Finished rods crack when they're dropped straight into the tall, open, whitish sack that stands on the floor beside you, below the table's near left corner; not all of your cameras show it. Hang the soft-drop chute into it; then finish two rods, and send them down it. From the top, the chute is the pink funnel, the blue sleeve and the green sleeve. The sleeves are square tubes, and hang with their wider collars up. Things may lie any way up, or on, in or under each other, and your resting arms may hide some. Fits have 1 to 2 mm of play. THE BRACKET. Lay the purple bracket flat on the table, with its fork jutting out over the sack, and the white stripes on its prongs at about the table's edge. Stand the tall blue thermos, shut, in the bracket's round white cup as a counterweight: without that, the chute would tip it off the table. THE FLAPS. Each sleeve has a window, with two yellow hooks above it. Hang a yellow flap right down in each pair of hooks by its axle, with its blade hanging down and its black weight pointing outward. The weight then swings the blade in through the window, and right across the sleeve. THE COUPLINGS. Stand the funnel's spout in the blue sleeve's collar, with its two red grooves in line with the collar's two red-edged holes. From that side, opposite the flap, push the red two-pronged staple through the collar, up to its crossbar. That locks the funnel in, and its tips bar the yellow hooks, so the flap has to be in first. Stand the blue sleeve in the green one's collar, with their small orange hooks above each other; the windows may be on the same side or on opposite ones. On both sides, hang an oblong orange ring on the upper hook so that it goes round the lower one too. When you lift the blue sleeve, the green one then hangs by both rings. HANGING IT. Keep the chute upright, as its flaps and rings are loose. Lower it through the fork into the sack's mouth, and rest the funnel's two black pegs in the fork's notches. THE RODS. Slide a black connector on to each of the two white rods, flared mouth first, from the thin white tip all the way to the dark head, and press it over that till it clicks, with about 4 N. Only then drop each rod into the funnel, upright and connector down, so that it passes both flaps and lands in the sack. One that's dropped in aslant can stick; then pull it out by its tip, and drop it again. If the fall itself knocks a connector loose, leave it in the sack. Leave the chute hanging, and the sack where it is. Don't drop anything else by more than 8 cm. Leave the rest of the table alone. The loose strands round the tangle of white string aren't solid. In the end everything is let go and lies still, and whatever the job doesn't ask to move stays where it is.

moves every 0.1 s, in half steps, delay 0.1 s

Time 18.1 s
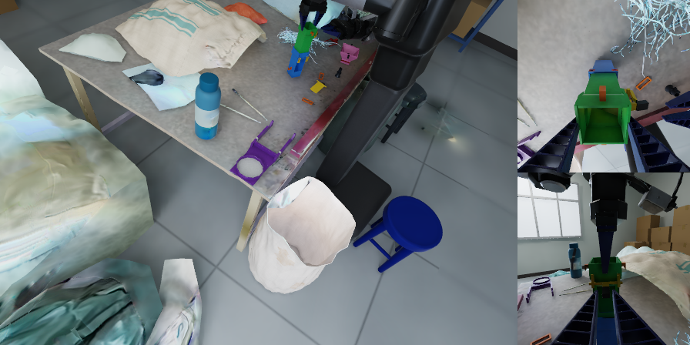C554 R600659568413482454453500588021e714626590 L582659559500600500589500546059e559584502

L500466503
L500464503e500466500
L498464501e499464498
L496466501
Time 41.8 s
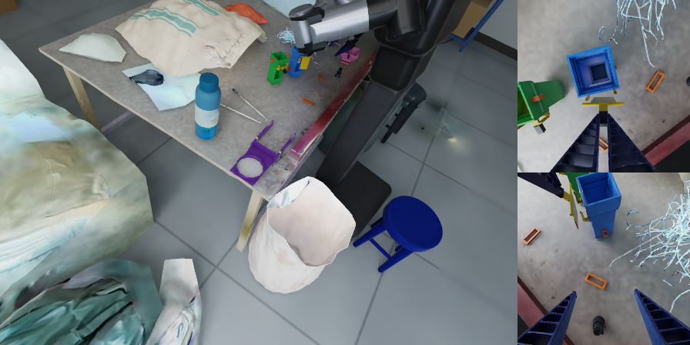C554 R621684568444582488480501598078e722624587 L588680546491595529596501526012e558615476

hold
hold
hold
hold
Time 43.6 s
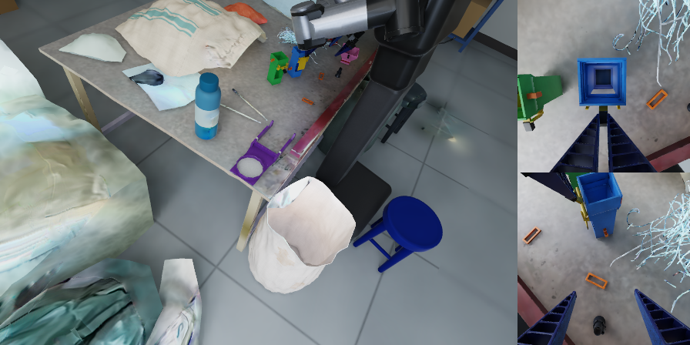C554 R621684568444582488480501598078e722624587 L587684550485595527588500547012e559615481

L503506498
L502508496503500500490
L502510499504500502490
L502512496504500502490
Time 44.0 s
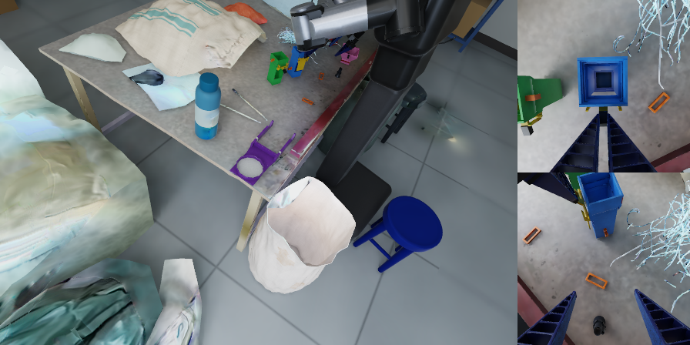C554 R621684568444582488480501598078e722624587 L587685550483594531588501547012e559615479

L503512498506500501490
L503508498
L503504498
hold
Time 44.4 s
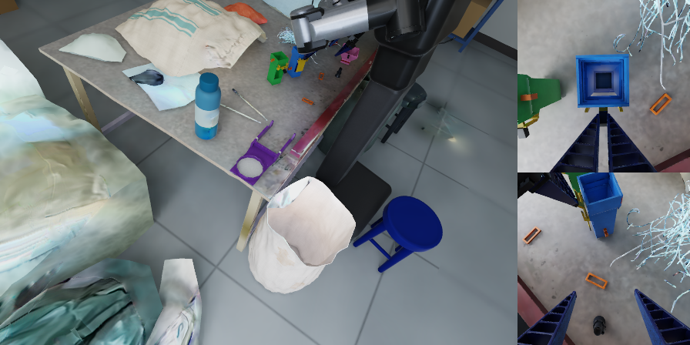C554 R621684568444582488480501598078e722624587 L587687549482593533588500547012e559617478

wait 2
L502500499500500500516
L502500499500500500516
L500500500500500500512
hold
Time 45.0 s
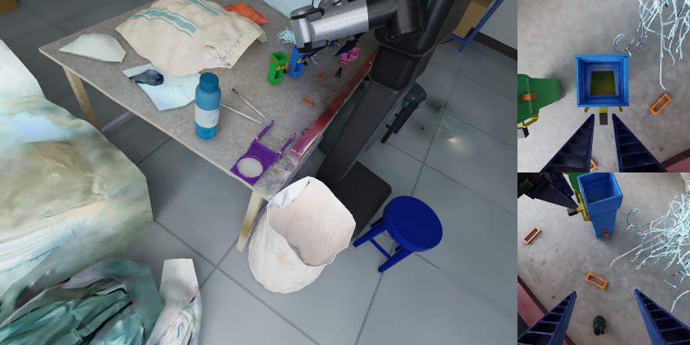C554 R621684568444582488480501598078e722624587 L587687549482593533588500547026e559617478

hold
hold
hold
L504486495
L507470490
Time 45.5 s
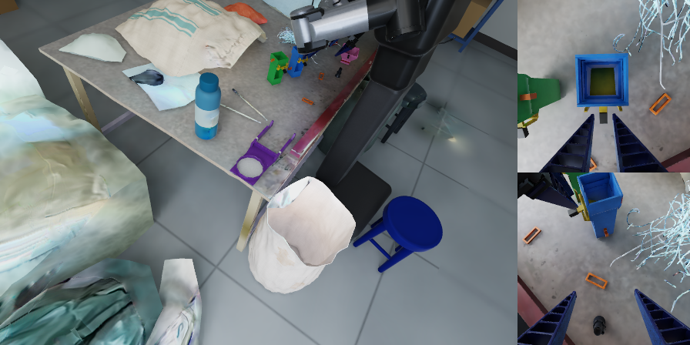C554 R621684568444582488480501598078e722624587 L587687549482593533588500547026e559616478

L508448487
L508436484
L504458492
L500486500e494484505
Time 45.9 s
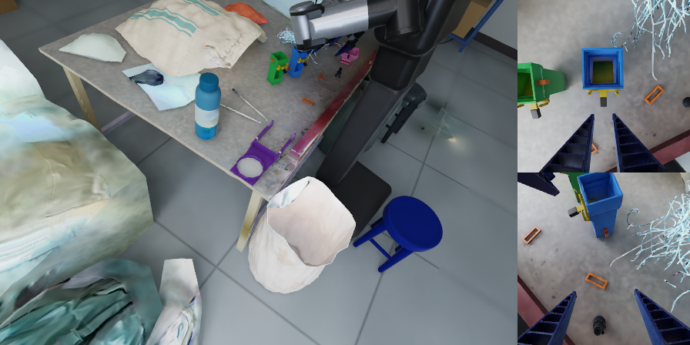C554 R621684568444582488480501598078e722624587 L589678546482593533588500547026e557614478

Le495488504
hold
hold
hold
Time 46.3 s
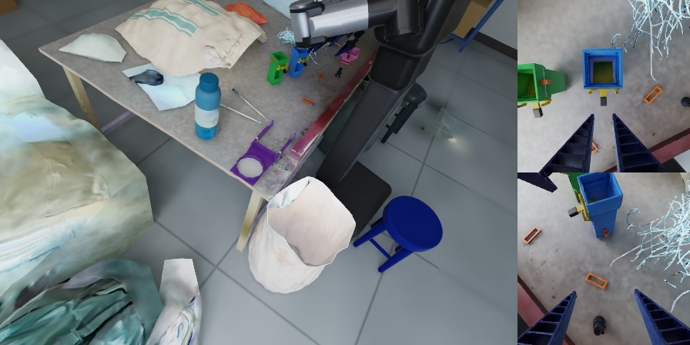C554 R621684568444582488480501598078e721625587 L589677545482593533588500547026e557612478

R506510505501512492500
R510520510500522483500
R516514505500524480500
R525510506501524479500 Le493482508
R528502501500520483500 L486500515496502495540e487470510
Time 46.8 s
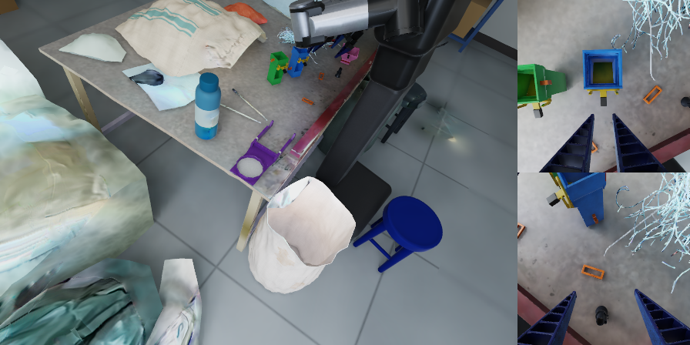C554 R625687570454589496495502600078e717628585 L589677546482593533588500547026e556611478

R527496502500518487500 L475496529494504492540
R525494503503516490500 L467494533497500492540
R513494500501508494500 L482498519499500496524
L489496516496498498511
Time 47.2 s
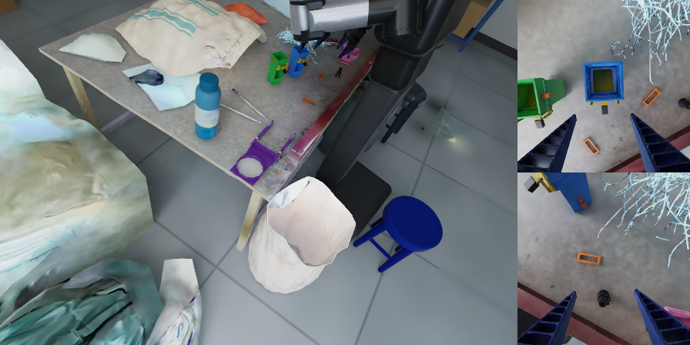C554 R630687570462593502508501600078e714630584 L585676550488594530590497544077e555607480

L494492519493498500500
L494490522496496501500
Re500490513 L496494515497498500500
Re499488516 L496496511496498501500
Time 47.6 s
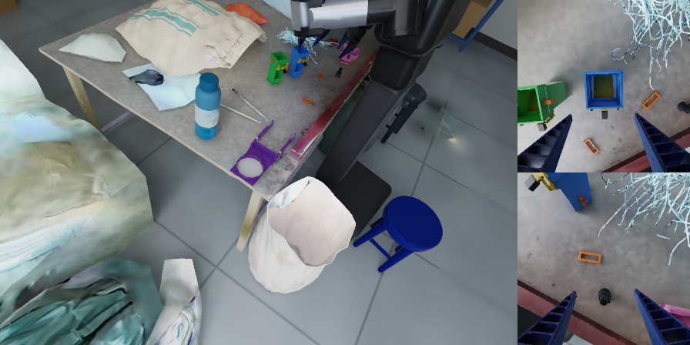C554 R630687570463593501508502600078e714630585 L584675553488596527589498546083e555606484

L497494512
L497494512497498500500
L496496511
L496496511497498500500
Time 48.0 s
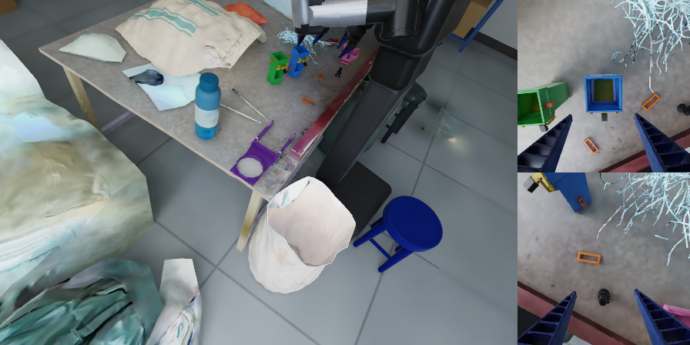C554 R630687571463593502508502600078e713629586 L584674555488596524589500546083e556605487

L499496506e498482514
L501498504e496482508
Re500492510
Re499492508
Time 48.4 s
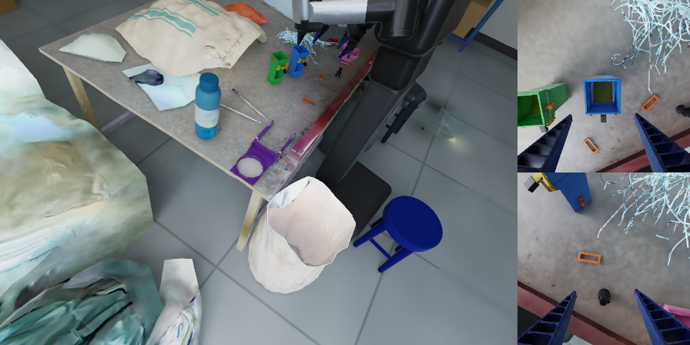C554 R630687570463593501508502600078e713629586 L584674556488597523589500547083e556603489

hold
hold
hold
hold
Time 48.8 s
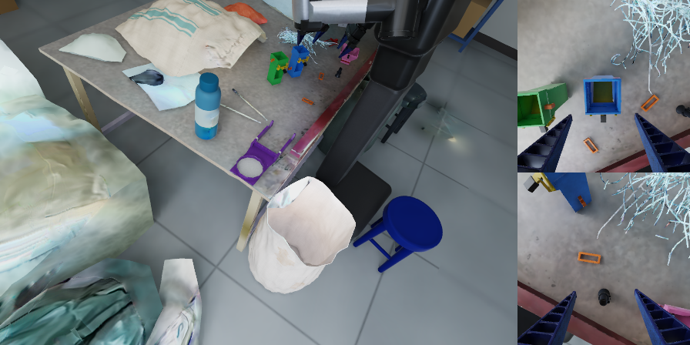C554 R630687570463593502508502600078e713628587 L583674556488597523588500547083e556603489

hold
L495528506
L491554514
L494560509
L496544505
L498532504
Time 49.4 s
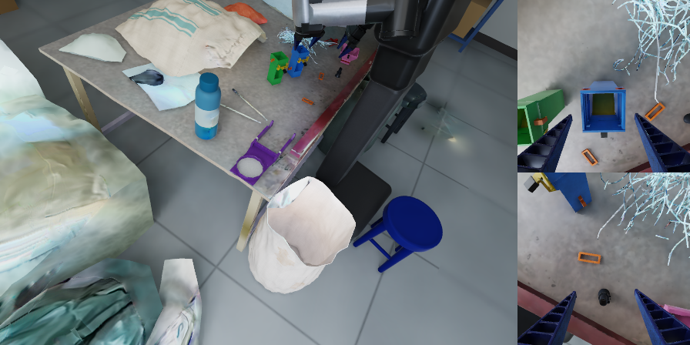C554 R630687570463593502508502600078e713628587 L582683559488596523588500547083e558606489

L499528506
L499526506
L500516500498500501460
L502506499498500501460
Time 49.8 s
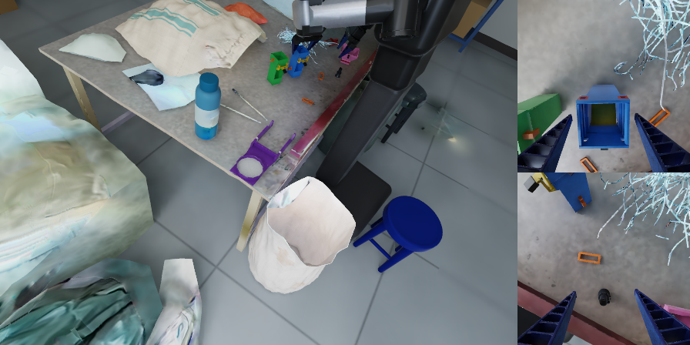C554 R630687570463593502508502600078e713628587 L581688560487596523588500547076e559609490

L502502499500500500460
L502502499500500500460
L502502499500500500460
L500502500500500500460
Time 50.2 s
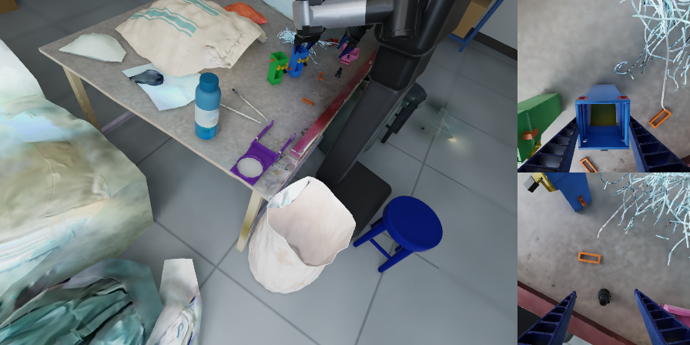C554 R630687570463593502508502600078e713628587 L581688560487597523588501547059e559609490

L500490500
L502478499
L501468502
L498466504
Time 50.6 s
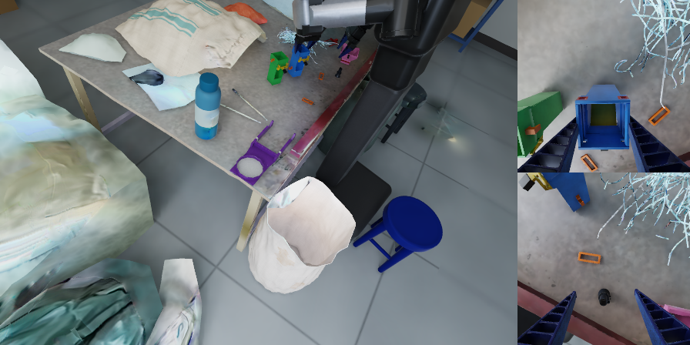C554 R630687570463593502508502600078e713628587 L581686559487597522588501547059e559608490

L498478504
L500490503
L501496502
L500496503
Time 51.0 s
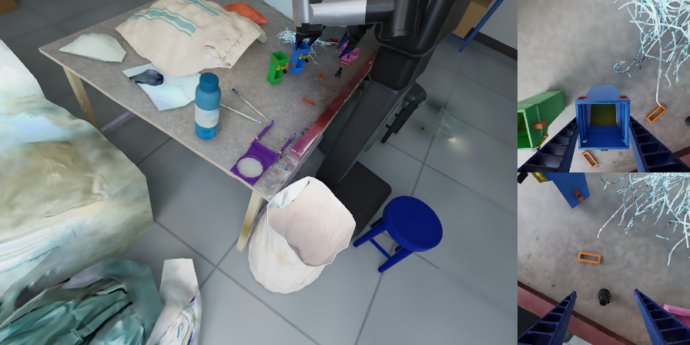C554 R630687570463593502508502600078e713628587 L581683559487597523588501547059e558607490

L500496503
L500496503
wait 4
R491528492498508497500 L494486495500488500490
R484556482497518492500 L487470490500476500490
R486564478496518491500 L483464490500476500490
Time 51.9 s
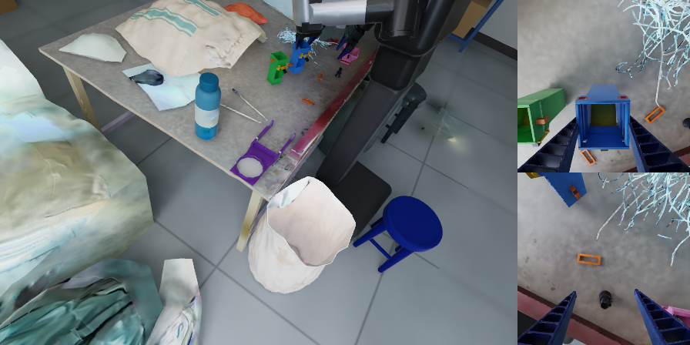C554 R629690570464593503513502599078e711631585 L580680559486597521585501553059e558606491

R479550469499516486500 L492466493500476500490
R465540461503516480500 L498466494501474502490
R459532456502512483500 L504468495503478500490
R479520479502506489500 L506464495502472499490
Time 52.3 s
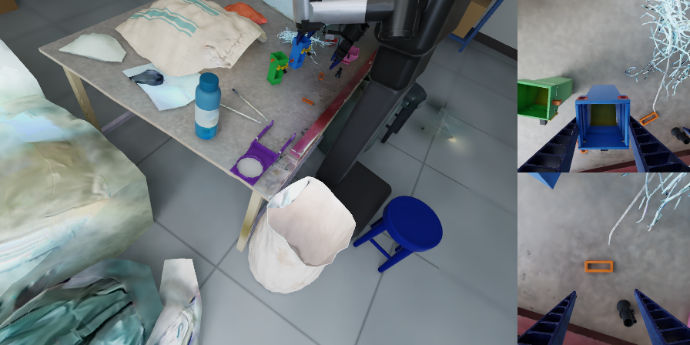C554 R623700562474596506525500597078e698638579 L579673557482597518573501569059e557603491

R496506495e479492516 L507458492500464500490e497462520
Re494486525 L508456494501464502490e495452524
L501458494501464502490
L498464491500464500490
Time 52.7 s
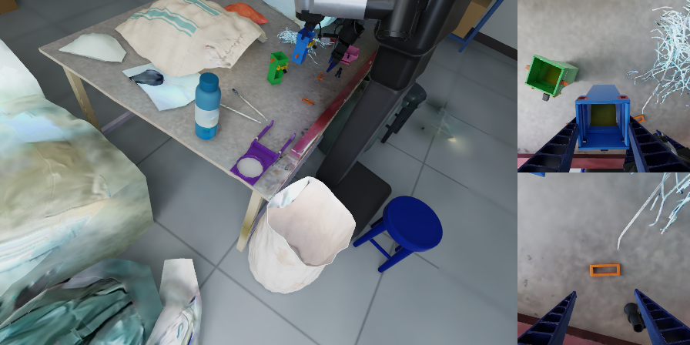C554 R622702561478597507527499596078e692638579 L580665555478597513552500586059e557597495

L500466493500464500490
Re496488521 L497470492500464500490e499452516
Re495484524 L497472492501462502490e497444512
L484474492501462504490
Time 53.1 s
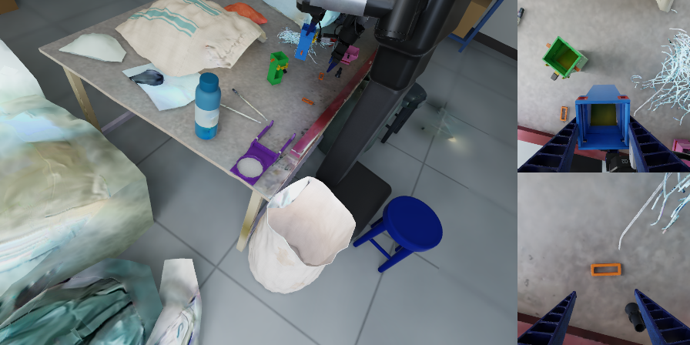C554 R621702561478597507527499596078e691638580 L580658553475597506526500597059e557592498

L489480488498464501490
L487482490500462500490
Re494484522 L488484491500462500490e498458501
Re494482525 L486488491500462500490e497450500
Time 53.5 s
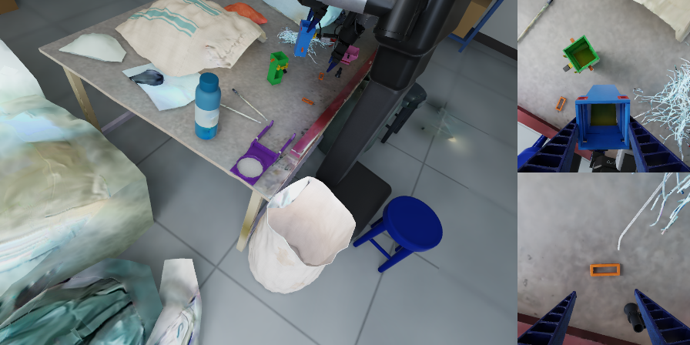C554 R622702561478597507527499596078e691637582 L578654551474597499497501600059e557587499

L478488491501462502490
L484492489500462500490
L483492490498462501490
L484492492501462502490e499462498
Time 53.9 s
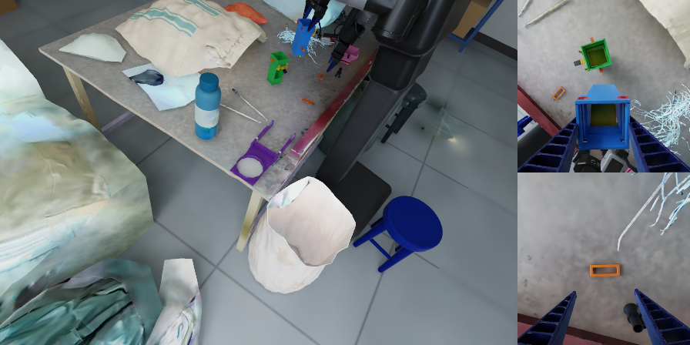C554 R622702561478597507527499596078e690635584 L575652549475596491469501595059e557580499

Re494482522 L486494491500462500490e499454496
Re493482523 L477494490500462503490
L481496492501462502490
L483496490500462500490
